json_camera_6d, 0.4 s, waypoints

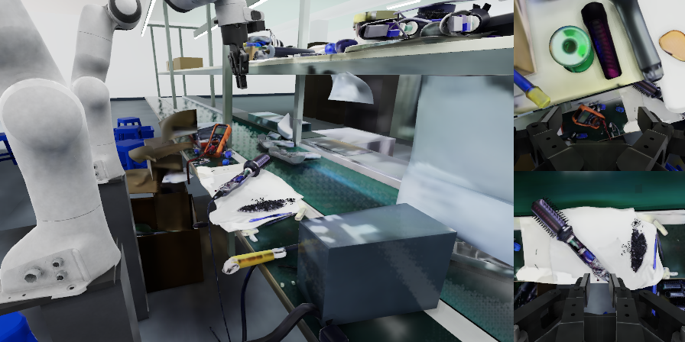R -47 -274 827, 12 90 43, 37 36 -86, 23. L -69 -657 1191, 24 90 36, 15 33 -93, 85. Camera 399, 0 -94 -34
{"right": {"position": [-0.047, -0.274, 0.827], "rotation": [0.920, -0.265, 0.289, 0.371, 0.355, -0.858], "gripper": 0.023}, "left": {"position": [-0.069, -0.657, 1.191], "rotation": [0.960, -0.277, 0.051, 0.145, 0.333, -0.932], "gripper": 0.085}}

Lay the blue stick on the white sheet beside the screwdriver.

{"right": {"position": [-0.038, -0.103, 0.775], "rotation": [0.925, -0.206, 0.320, 0.373, 0.327, -0.868], "gripper": 0.023}, "left": {"position": [-0.068, -0.656, 1.190], "rotation": [0.959, -0.278, 0.053, 0.147, 0.331, -0.932], "gripper": 0.085}}
